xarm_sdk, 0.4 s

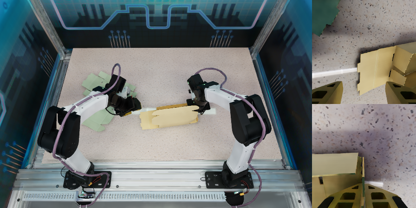R 332 -186 23, 17 2 -99, 15 -99 1, 0. L 308 116 69, 17 -47 -87, 14 -86 49, 47. Camera -167 7 946, 50 0 -86, 0 -100 0
right.set_servo_cartesian([332.4, -185.6, 22.6, 179.4, -9.5, 8.8])
right.set_gripper_position(4)
left.set_servo_cartesian([307.5, 115.8, 69.4, 150.3, -4.7, 11.7])
left.set_gripper_position(431)

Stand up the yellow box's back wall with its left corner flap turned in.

right.set_servo_cartesian([338.8, -182.8, 28.0, 180.0, -11.1, 8.7])
right.set_gripper_position(0)
left.set_servo_cartesian([307.6, 115.7, 69.7, 150.3, -4.7, 11.7])
left.set_gripper_position(443)
